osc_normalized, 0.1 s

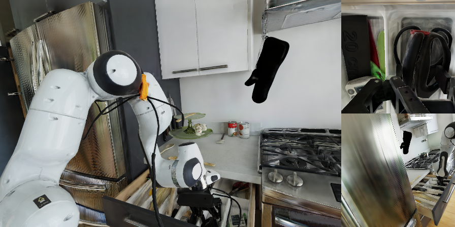R 450 -245 -116, 1 -24 -97, 2 97 -24, 48. Camera -137 -413 454, 87 46 -17, 45 -89 -9

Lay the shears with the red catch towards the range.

[0.000, 0.000, 0.000, 0.000, 0.000, 0.000, -0.11]
